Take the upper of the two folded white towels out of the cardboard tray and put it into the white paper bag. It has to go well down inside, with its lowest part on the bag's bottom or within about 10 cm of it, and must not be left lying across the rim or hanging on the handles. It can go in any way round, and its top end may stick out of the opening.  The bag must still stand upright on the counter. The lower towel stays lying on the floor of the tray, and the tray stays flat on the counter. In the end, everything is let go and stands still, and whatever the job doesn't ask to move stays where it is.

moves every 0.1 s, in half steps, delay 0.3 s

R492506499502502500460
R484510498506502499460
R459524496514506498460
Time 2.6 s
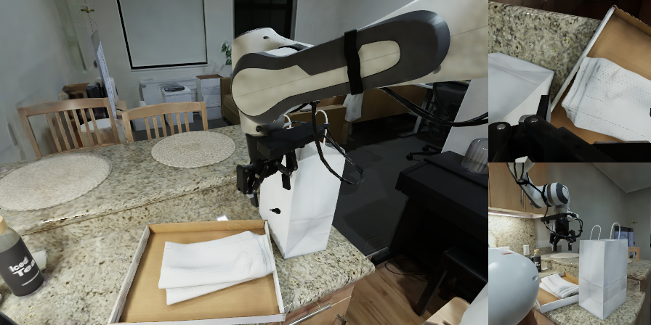C529 R514597371515599493418508444090e591510295

R438538492520510497464
R424548490525510494474
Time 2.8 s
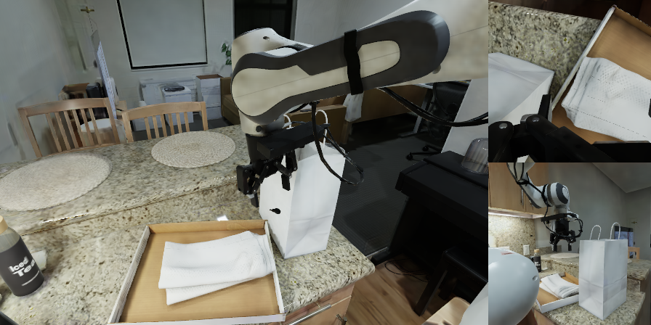C529 R514598371515599493418508444083e591510295

R420554491527512492484
R418554491527512492494
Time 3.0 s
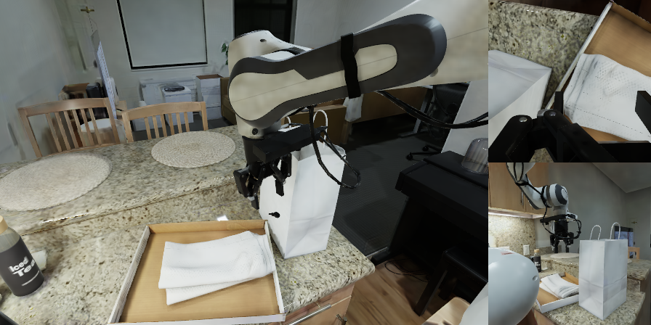C529 R511599370514599495417509445063e590510295

R439538498520510495500
R437536501520510495500
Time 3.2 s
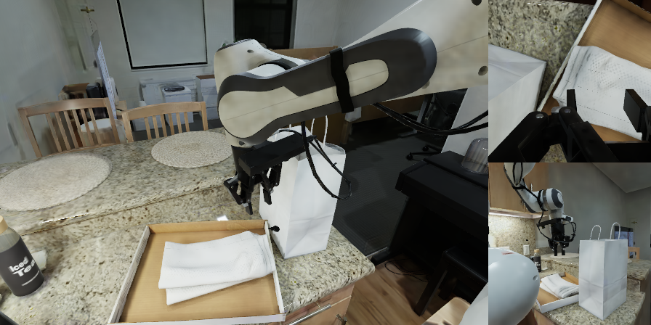C529 R505603369515599501416514448045e588511296

R430534504522510495500
R417538501525510494500
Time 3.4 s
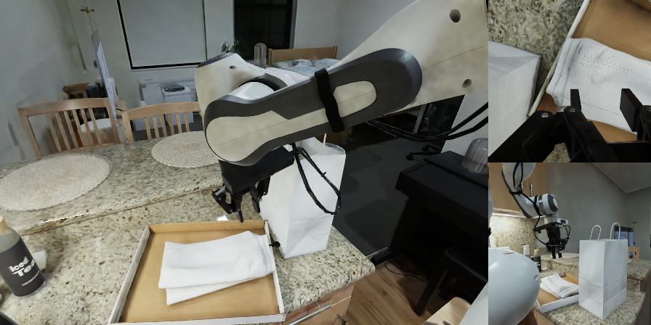C529 R501606368517598506415518450042e586511298

R425532498522508495500
R421536499520508495500
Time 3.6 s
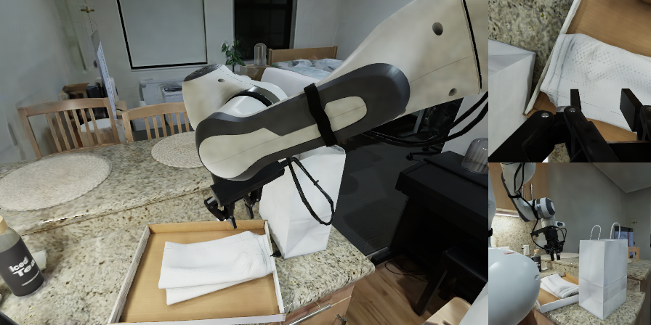C529 R497609367518598510414521453042e584511300

R417538501522510495500
R409542503523510493500
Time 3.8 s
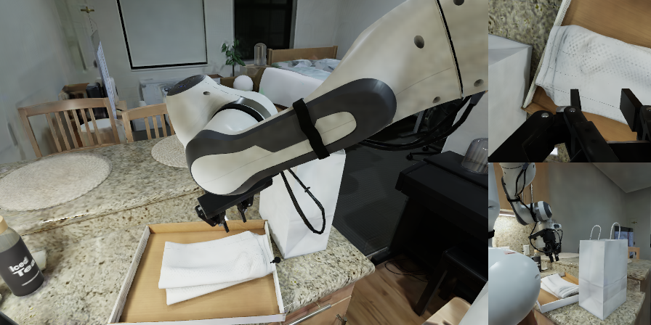C529 R491613367521596517414526457042e580512303

R421536501517508494500
R419538499517508492500
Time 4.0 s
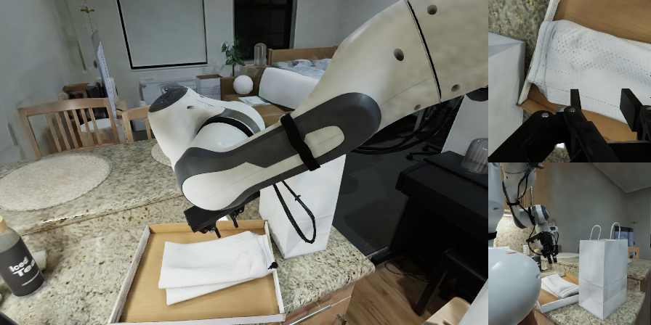C529 R488615366522595520414529459042e577512305

R419538501519510489500
R413540500523510489500
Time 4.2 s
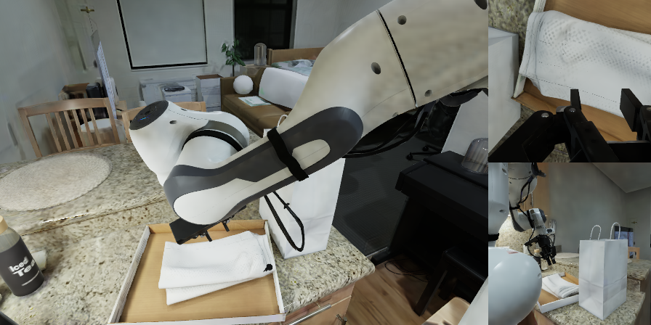C529 R482618366523594526413532462042e573514309

R425534498519510491500
R421536497519508489500
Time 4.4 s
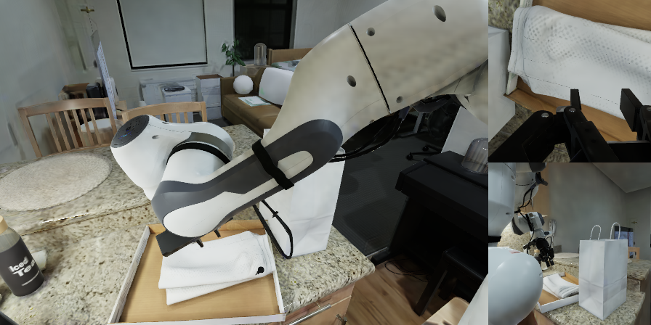C529 R476622365525592530413535465042e567517315

R419536501519510489500
R411540500522510487500
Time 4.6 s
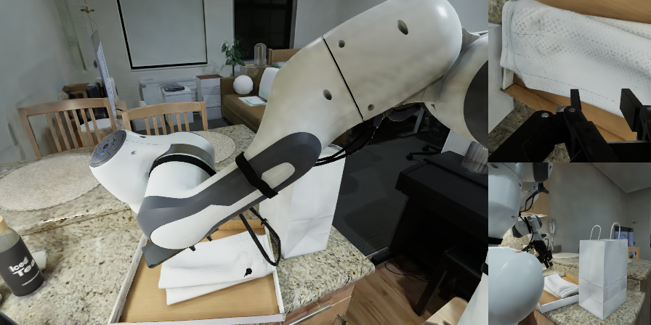C529 R471625364528589535414539468042e562520318

R426534502519508489500
R423538501519508489500
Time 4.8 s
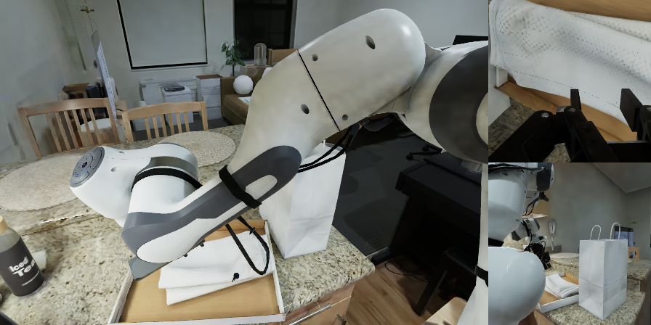C529 R466629363530587538414542471042e556524321

R426534504519508489500
R428530506519508489500
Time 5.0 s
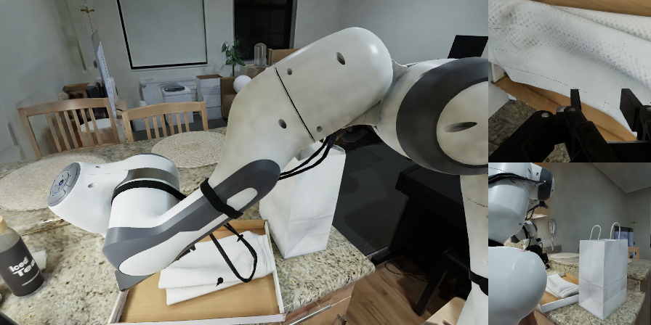C529 R460631363533585542415546474042e549528323

R434526503517508490500
R452518505511506492500
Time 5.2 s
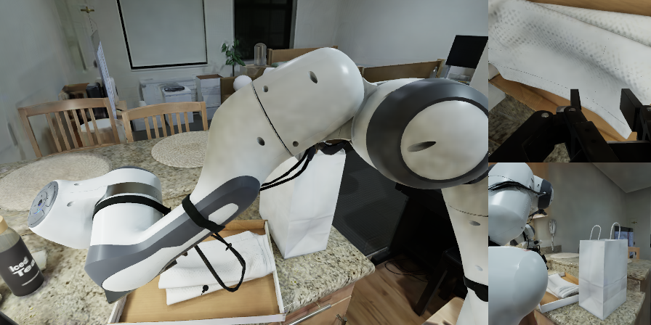C529 R456635362535582545416549477042e543533324

R458512506509506493500
R465506509509506495500
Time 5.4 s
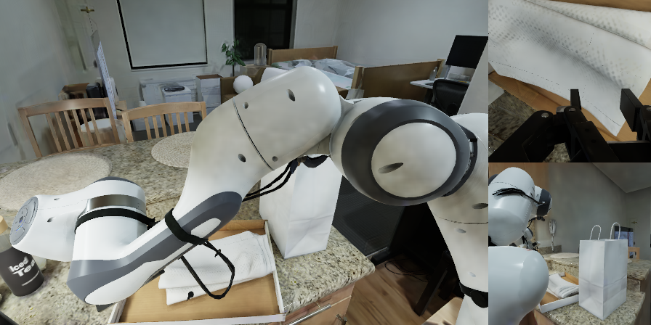C529 R451637362537579548417552479042e538539323

R467502509509504495500
R470502504509504495500
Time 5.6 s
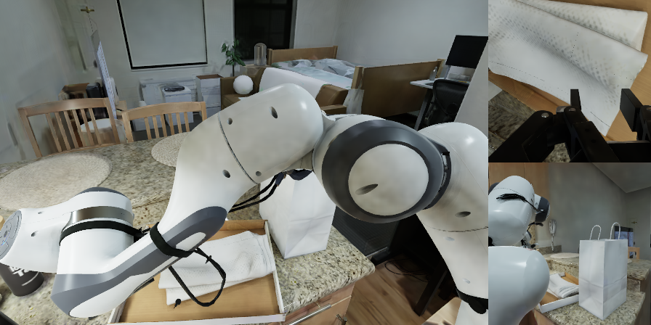C529 R448639361539578549418553481042e534543323

R474502504509504495500
R476502503509504495500
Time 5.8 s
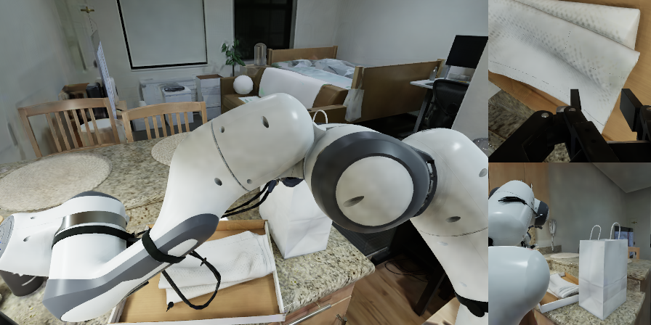C529 R446641361540577550418554482042e531547323

R480498505507502495500
R480498505507502495500
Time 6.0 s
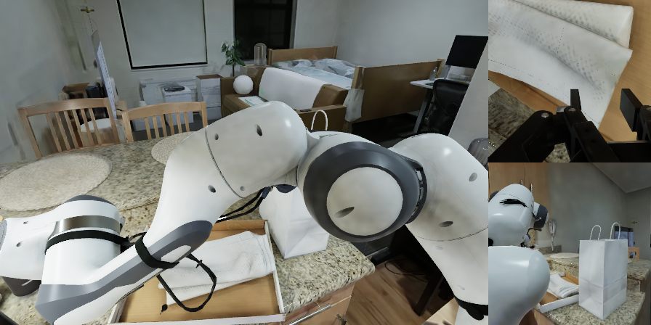C529 R444642361541576551418555483042e529549322

R483496506507502495500
R487494506506502497500
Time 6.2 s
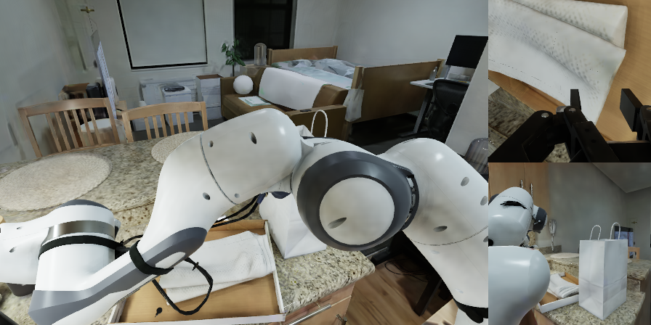C529 R443643361542575552419556484042e527551321

R489494506506502497500
R493490507
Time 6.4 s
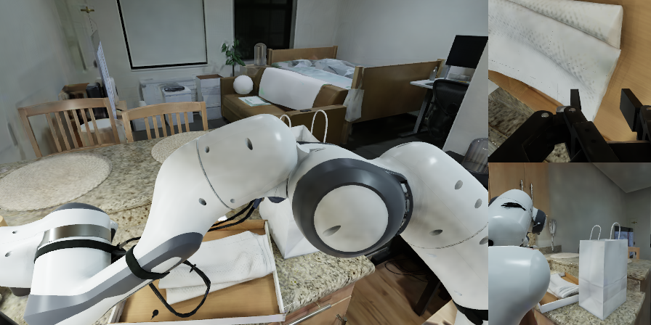C529 R442643361542574552419557485042e526553321

R495488507
R497488506
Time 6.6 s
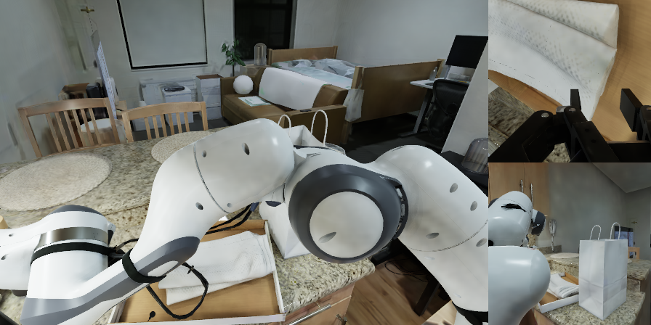C529 R441644361542574553419557485042e525555320

R497488506
R499492504
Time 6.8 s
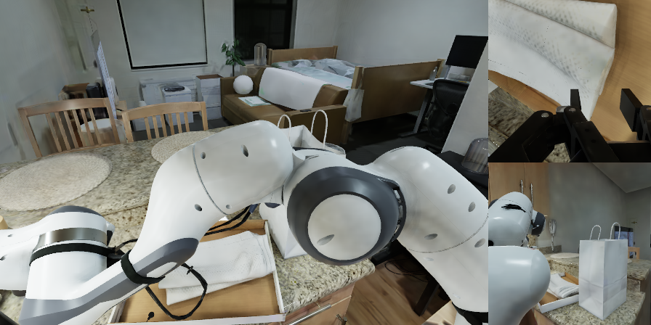C529 R441644361542574553419557486042e525555320

R498496502
hold
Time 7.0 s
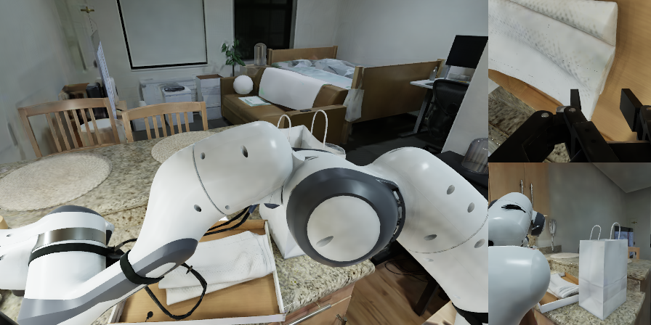C529 R441643361543573553419557486042e525556320

hold
hold
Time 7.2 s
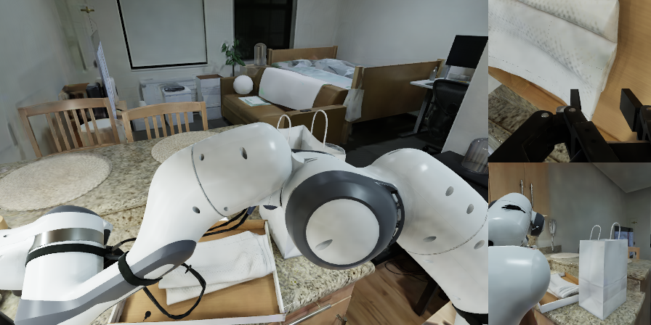C529 R440643361543572554419558487042e524556320

hold
hold
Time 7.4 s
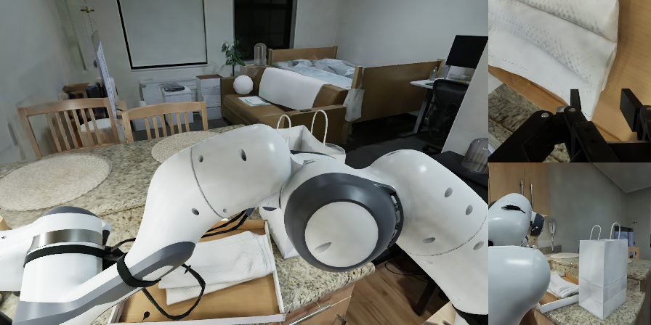C529 R440643361544572554419558488042e524556319

hold
R505504503
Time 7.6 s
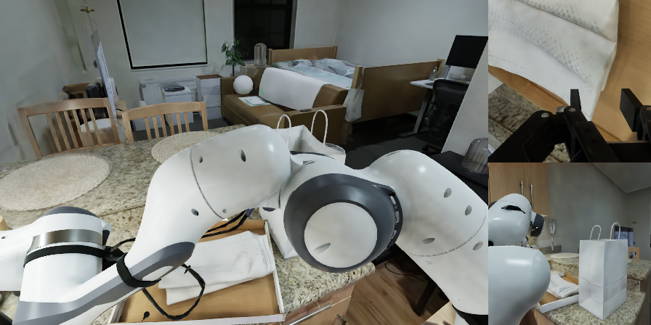C529 R440643361544572554419558488042e524557319

R507508507
R514522516
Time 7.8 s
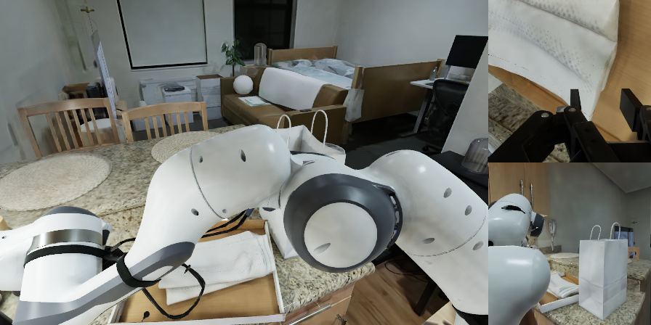C529 R440643361544572554420558488042e524557319

R521532523
R521534521
R521534521
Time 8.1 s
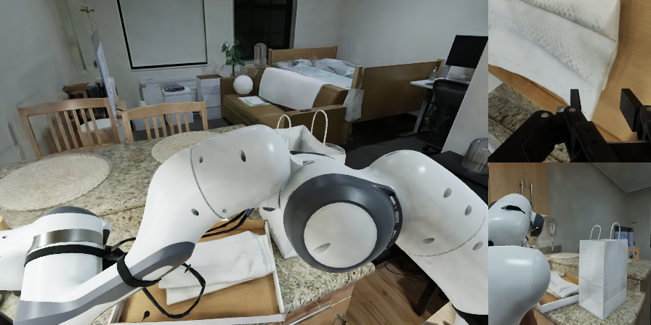C529 R440643362544572554420558488042e524557319

R519532518
R516528516
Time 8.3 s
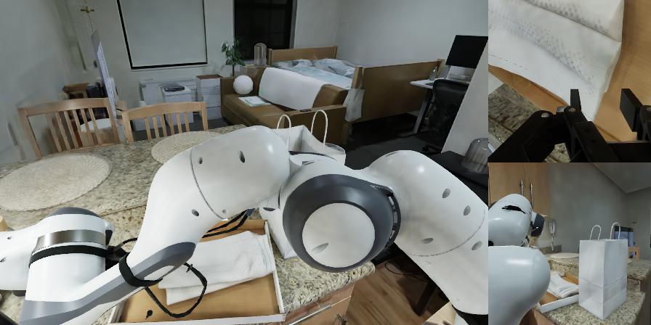C529 R441644363545571554420559488042e524557320

R516524512
R514522510
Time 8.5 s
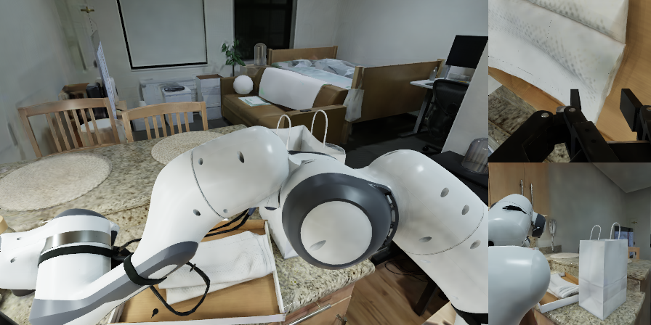C529 R443647365545571554421560488042e524557321

R513516508
R513516508
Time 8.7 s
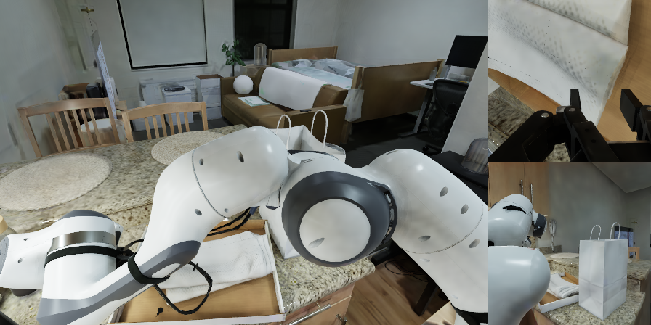C529 R444648366545571554421560487042e524557322

R513516508
R513514506
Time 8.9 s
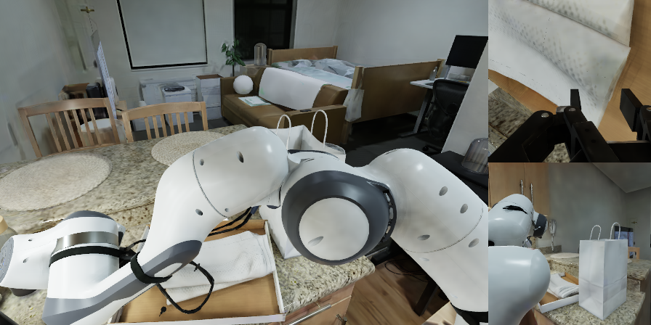C529 R444650367545571554421560487042e525557322

R511512505501500506460
R508508501501500506460
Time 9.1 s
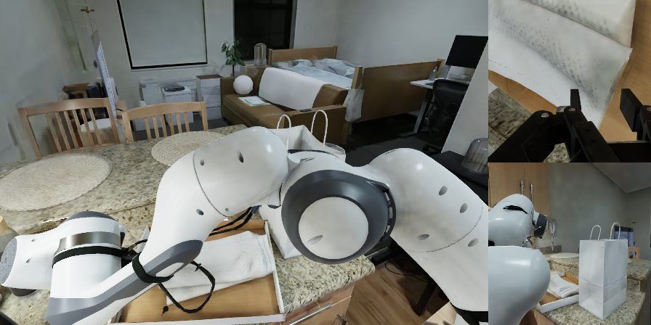C529 R445650368545571554421560487042e525557322

R508506499501500506460
R508504499501500506471
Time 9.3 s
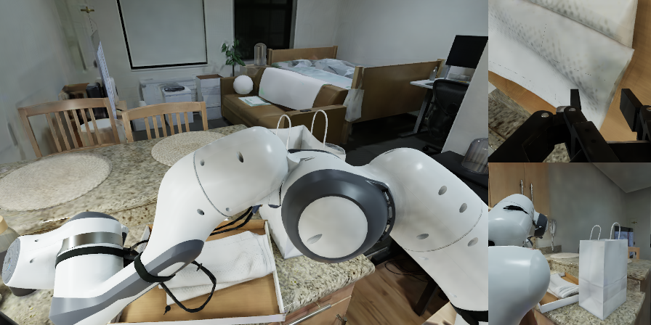C529 R445651368545571554421560487041e525557323

R508504499501500506481
R510502499501502504490
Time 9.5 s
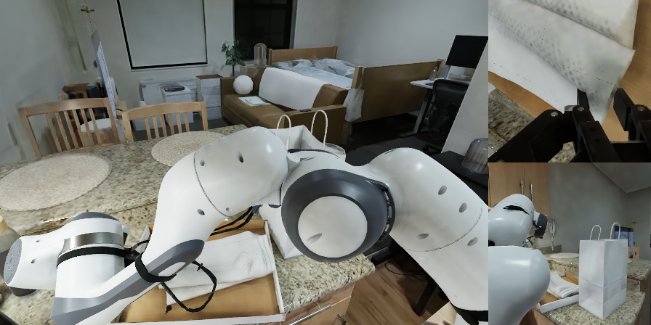C529 R445652369545571554421560487025e525557323

R512498498500502502490
R510498497500500502490
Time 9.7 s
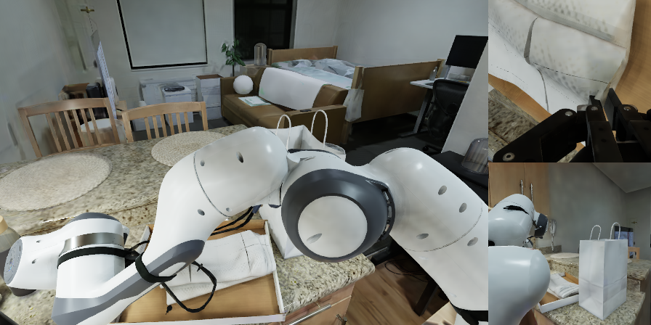C529 R445652369545571554421560487011e525557323

R507498495
R505500495
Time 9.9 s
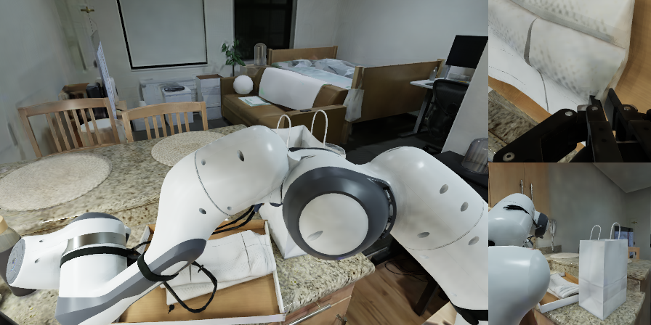C529 R445652369544572554420559487011e525556323

R501500496
hold
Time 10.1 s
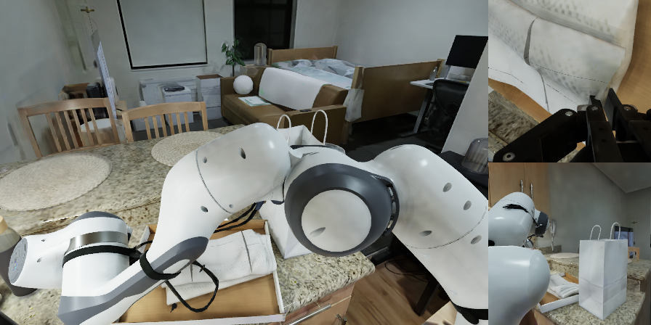C529 R446652369544572554420558487010e526555324

hold
hold
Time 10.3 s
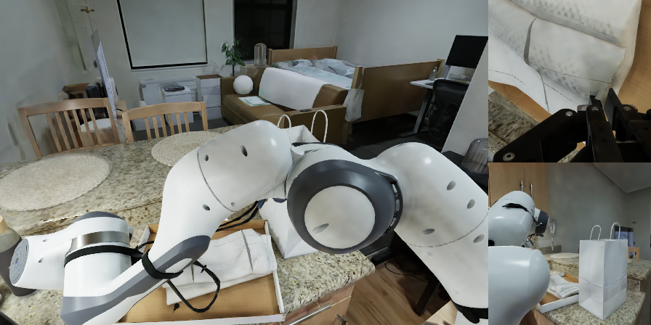C529 R446652369543572554420558487010e526554324

hold
hold
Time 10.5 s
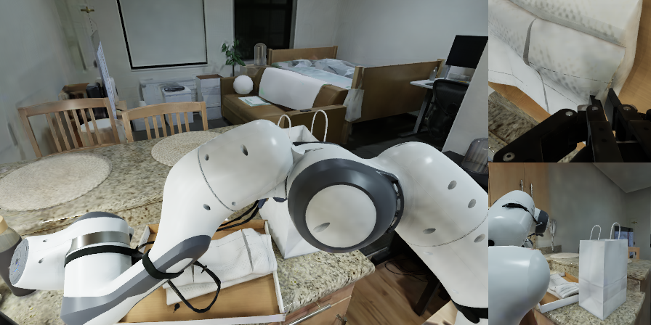C529 R447652368543572554420558487010e527554324

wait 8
R500494500
R502486502
R510464503499500504490
R519442503497500508490
